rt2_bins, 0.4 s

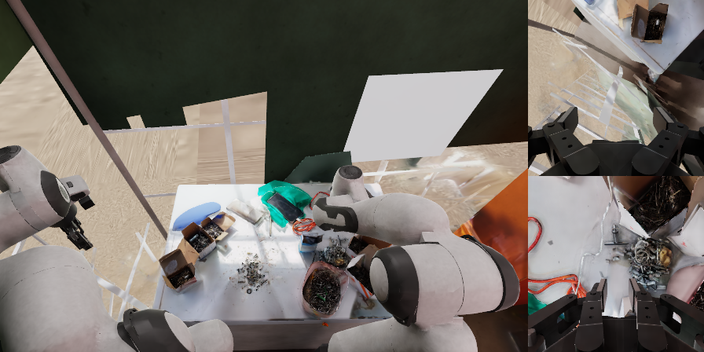R 450 -256 150, 1 -8 -100, -100 -2 -1, 26. L 300 549 388, 0 0 -100, -77 -64 0, 85. Camera -90 60 1120, 63 -3 -77, -3 -100 2

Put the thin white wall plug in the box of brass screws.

0 128 125 82 128 128 128 178 128 128 128 128 128 128 0
